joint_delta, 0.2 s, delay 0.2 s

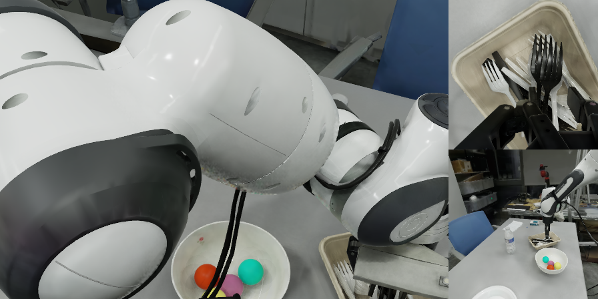R joints -25 40 3 -99 -3 139 -41, 619 -252 76, 0 0 -100, -36 93 0, 39. Camera 105 -353 835, 56 43 -71, 61 -79 0

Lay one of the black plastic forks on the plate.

R500495499493500501502499
